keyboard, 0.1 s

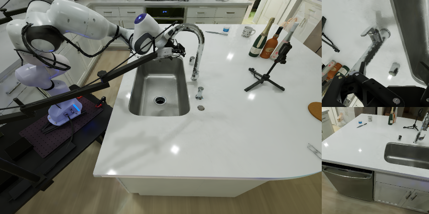R 111 484 849, 61 74 27, -77 49 41, 88. Camera 705, 0 75 66, 100 0 0

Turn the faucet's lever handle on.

> d20 f17 s2 k3 q2 l2
